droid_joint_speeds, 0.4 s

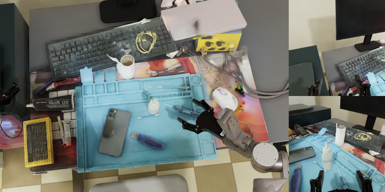R joints -32 15 21 -119 8 8 55, 353 -196 105, 69 67 -28, 70 -71 1, 70. L joints 6 12 -30 -126 -1 48 -47, 471 328 236, 92 -28 -27, -29 -96 2, 70. Camera 91 -23 1058, 33 -4 -94, -13 -99 0

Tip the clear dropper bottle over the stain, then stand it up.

[0.11, -0.03, -0.29, 0.17, -0.16, -0.13, -0.06, 0.00, 0.00, 0.00, 0.00, 0.00, 0.00, 0.00, 0.00, 0.00]
